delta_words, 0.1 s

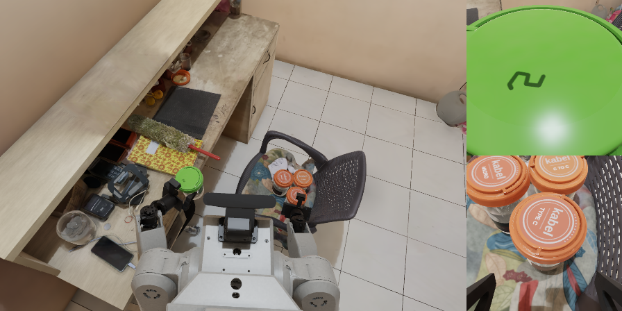R 332 1359 540, 18 68 71, 97 0 -25, 89. L -183 1088 509, 57 39 73, 79 -1 -61, 84. Camera 1206, 1 85 53, 100 -1 0

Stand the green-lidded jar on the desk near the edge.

R right 2 down 7 near 1 tipaway 0 L left 27 up 5 near 2 ccw 1 tipleft 1 close 7
